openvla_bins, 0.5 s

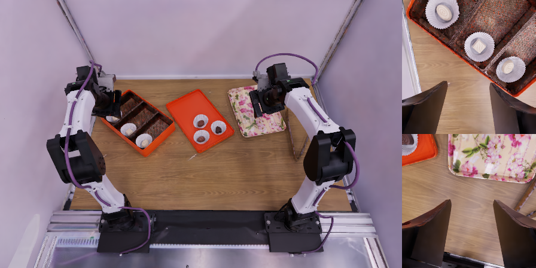R 248 -85 961, -15 9 98, 94 -29 17, 59. L -359 -78 965, 4 7 100, 100 5 -5, 60. Camera 952, -2 -53 -85

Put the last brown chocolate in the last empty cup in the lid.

128 128 127 128 128 128 179 128 128 128 128 128 128 177
